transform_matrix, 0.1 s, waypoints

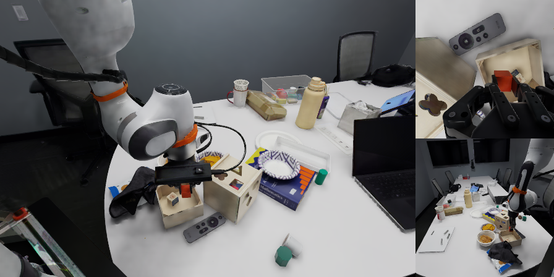R 411 -55 107, 4 0 -100, -59 81 -2, 29. Camera 81 -339 632, 68 42 -60, 52 -85 0
matrix: -0.809 -0.587 0.035 0.411 -0.587 0.809 -0.003 -0.055 -0.027 -0.023 -0.999 0.107; gripper: 0.029

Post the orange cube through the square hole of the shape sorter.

matrix: -0.886 -0.460 0.051 0.407 -0.461 0.888 -0.002 -0.064 -0.045 -0.025 -0.999 0.180; gripper: 0.000
